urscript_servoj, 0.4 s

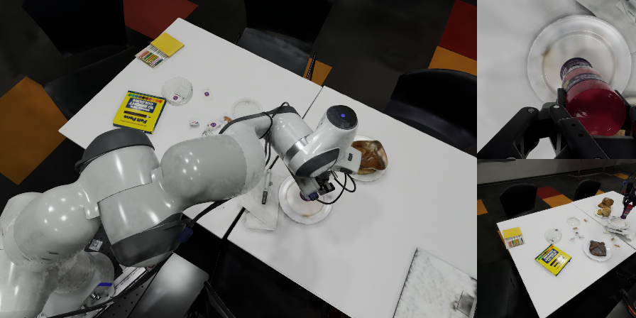R joints -54 41 20 -88 -19 127 8, 553 -439 153, -2 -3 -100, 60 80 -3, 49. Camera 101 -429 1072, 40 22 -89, 50 -87 1
servoj([-0.9465, 0.7111, 0.3532, -1.5422, -0.3277, 2.2123, 0.1454])
rq_move(112)

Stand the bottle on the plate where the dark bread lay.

servoj([-0.9364, 0.8519, 0.3455, -1.4598, -0.3362, 2.2610, 0.1041])
rq_move(169)
